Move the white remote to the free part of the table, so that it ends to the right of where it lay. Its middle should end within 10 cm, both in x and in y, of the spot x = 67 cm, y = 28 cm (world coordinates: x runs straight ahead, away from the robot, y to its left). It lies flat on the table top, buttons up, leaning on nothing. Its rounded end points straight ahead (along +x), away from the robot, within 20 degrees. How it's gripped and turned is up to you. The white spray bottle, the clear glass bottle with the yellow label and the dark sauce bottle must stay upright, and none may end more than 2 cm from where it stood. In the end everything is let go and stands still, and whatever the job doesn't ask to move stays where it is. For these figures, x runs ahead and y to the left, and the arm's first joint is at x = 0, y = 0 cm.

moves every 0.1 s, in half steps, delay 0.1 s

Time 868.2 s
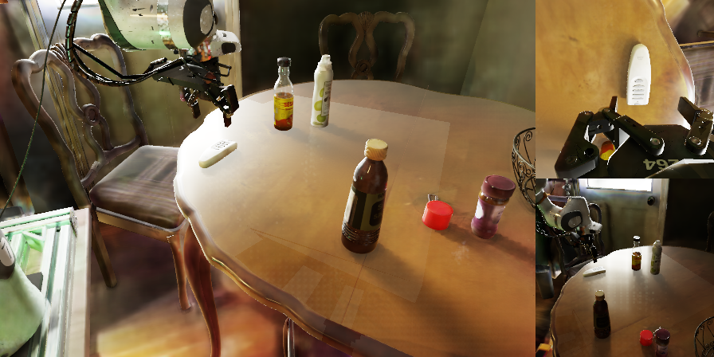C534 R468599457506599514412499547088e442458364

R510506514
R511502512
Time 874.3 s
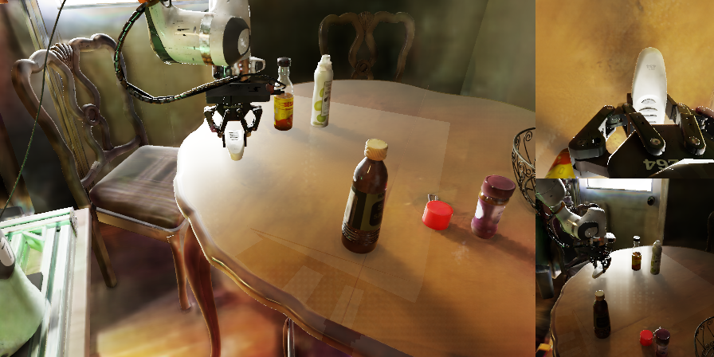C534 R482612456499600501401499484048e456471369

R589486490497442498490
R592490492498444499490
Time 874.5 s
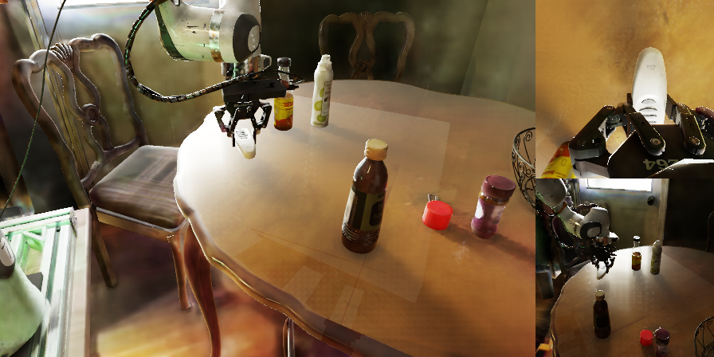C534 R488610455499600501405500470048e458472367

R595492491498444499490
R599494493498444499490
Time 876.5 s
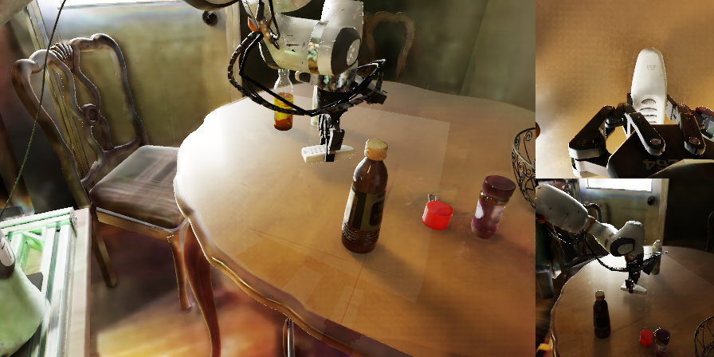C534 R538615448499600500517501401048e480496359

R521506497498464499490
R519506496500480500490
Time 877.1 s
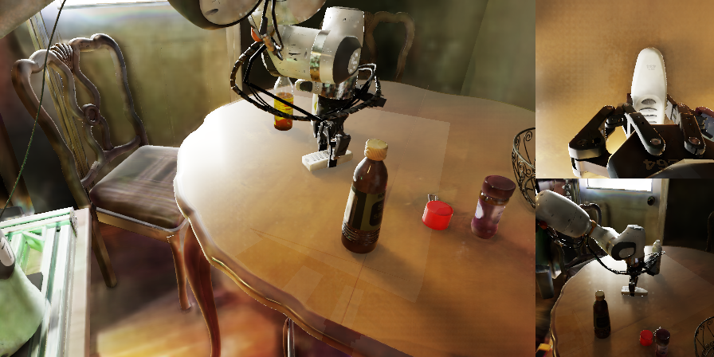C534 R539619448499600500536501407048e481499359

R517502492
R517502492
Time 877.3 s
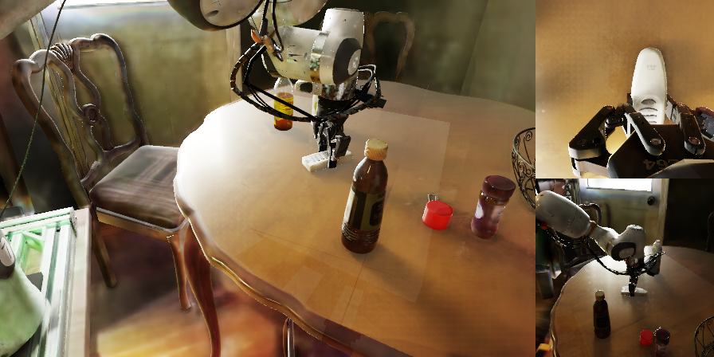C534 R539620448499600500536501407048e481499359

R517502492
R517502492
R517502492
R514502492
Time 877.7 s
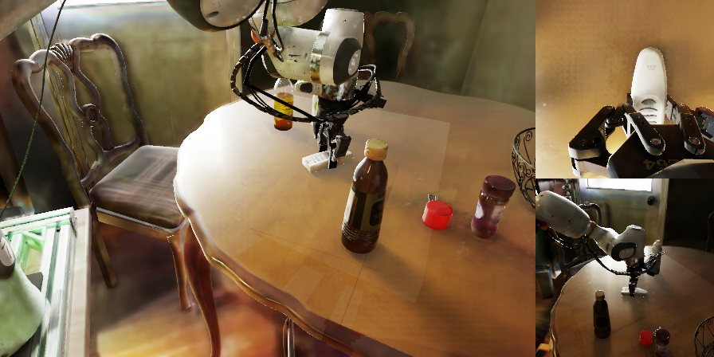C534 R539620448499600500536500407048e481500359

R511502493
R507502497
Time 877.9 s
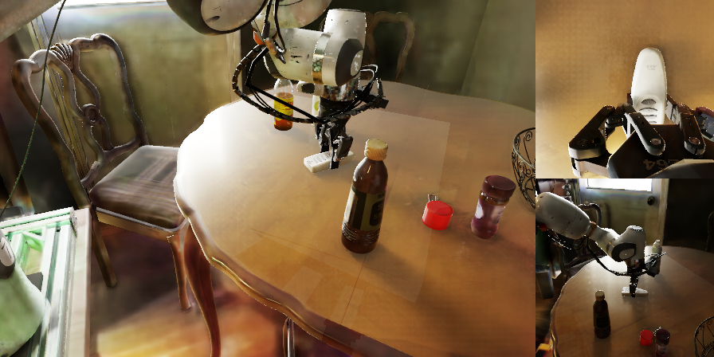C534 R540620447499600501536501407048e482500358

R501502498
hold
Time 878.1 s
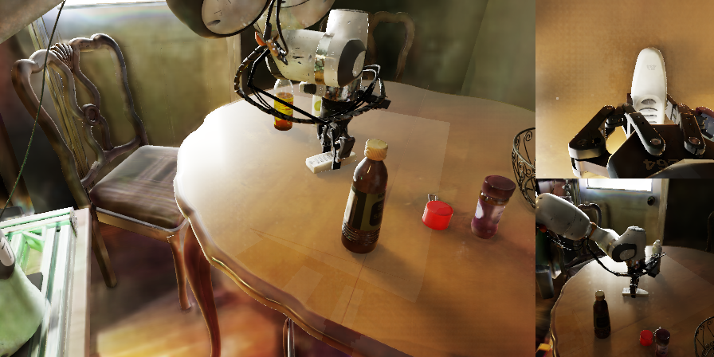C534 R541620447499600501536501407048e482501357

hold
hold
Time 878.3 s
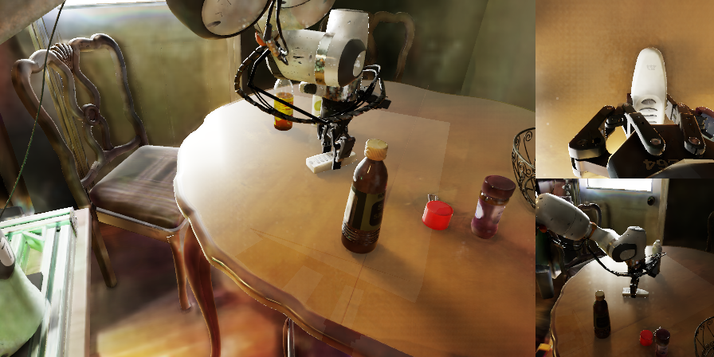C534 R541620447499600501536501407048e482501357

R496502500498502499528
R496502500498502499528
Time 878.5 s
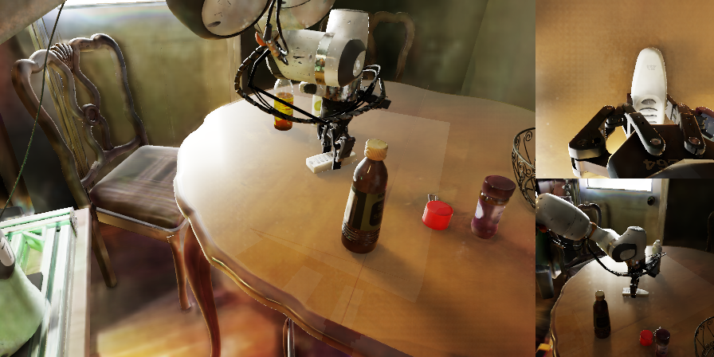C534 R541620447499600501536501407048e482501357

R496502500498500499528
R497498501498500499520
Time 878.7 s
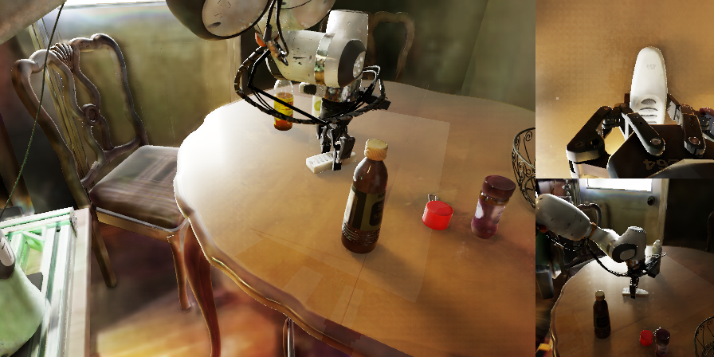C534 R541621446499600500536501407060e482501357

R501492503499500497511
R503488502
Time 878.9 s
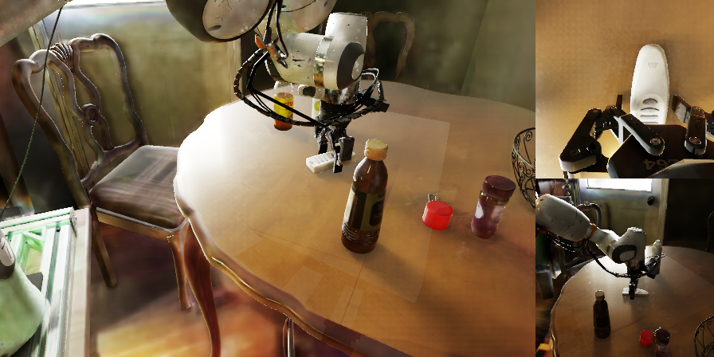C534 R540621446499600500535500406075e482502358

R506488501
R506488499
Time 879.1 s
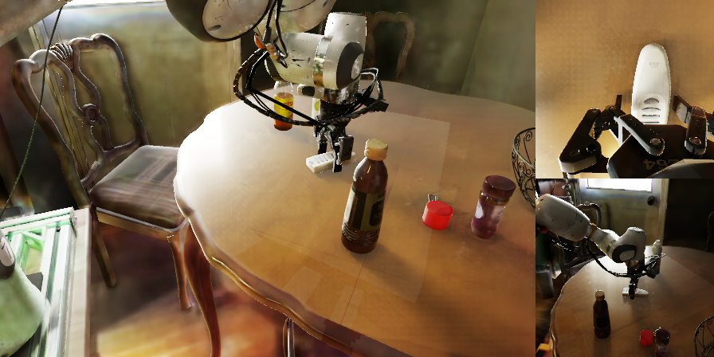C534 R540621447499600500535500406076e482501358

R504490498
R502492497
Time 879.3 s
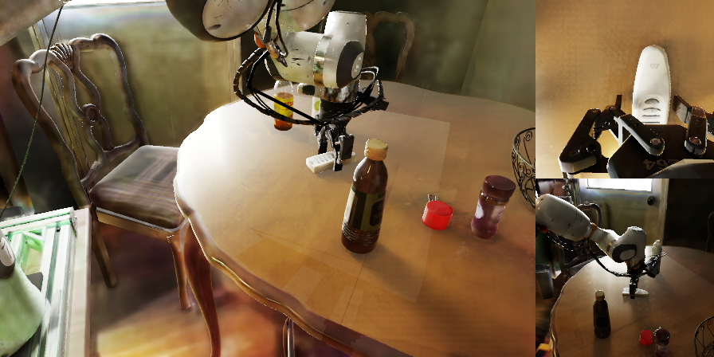C534 R540621447499600500535500406076e482501358

R500496496
R499500494
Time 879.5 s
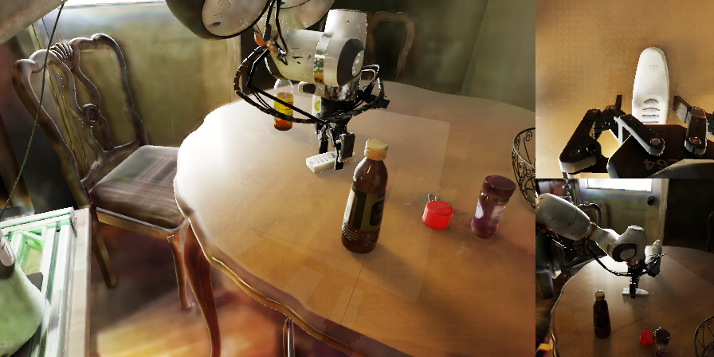C534 R541620447500600500535500406076e482501358

R496502495
R495478497499500502512
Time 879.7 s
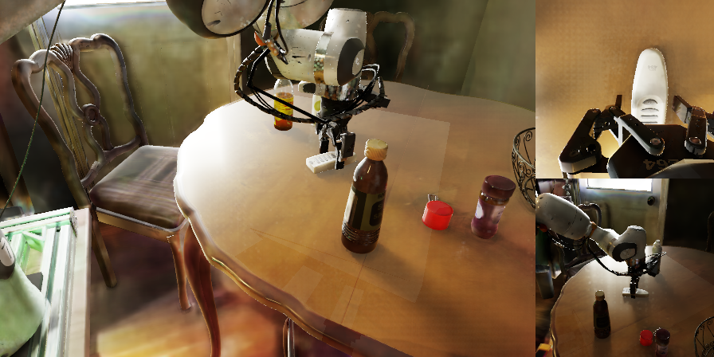C534 R541620447500600500535500407076e482501358

R495452497501500503512
R495408497501500503511
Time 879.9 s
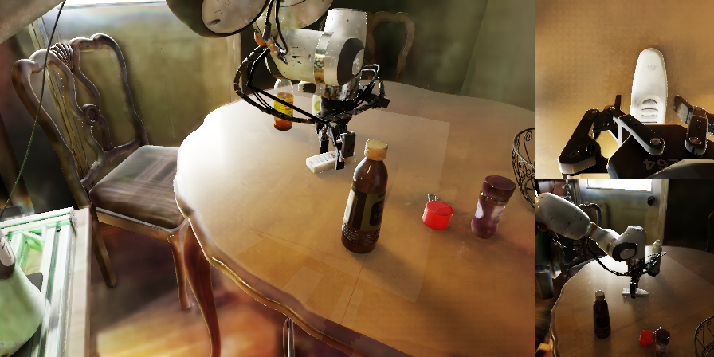C534 R541619447501600500536500407083e482500358

R490372496
R485360498
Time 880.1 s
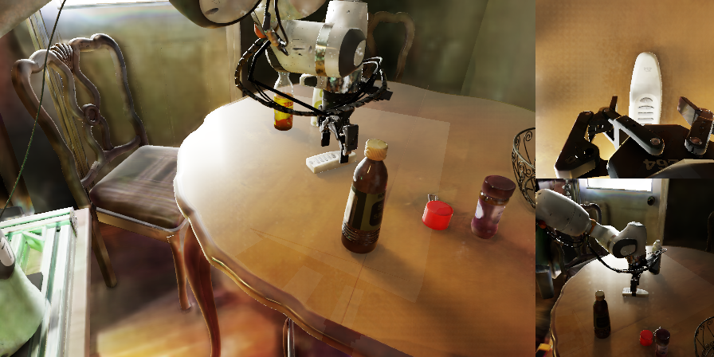C534 R543613447502600499535499406088e481497358

R483360494501498506500
R480406490500498507500
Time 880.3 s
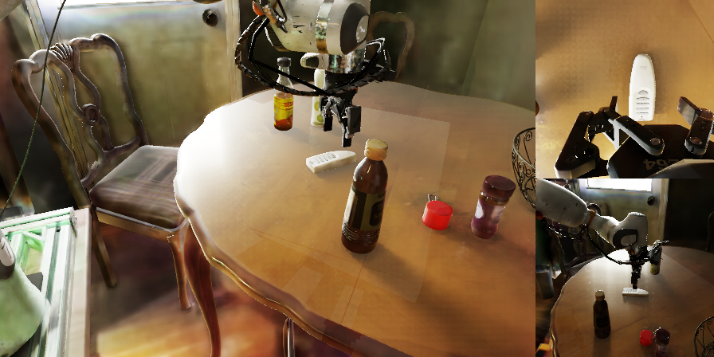C534 R543602448503600499534498406088e479491357

R480452490502496508500
R480488490504496509500
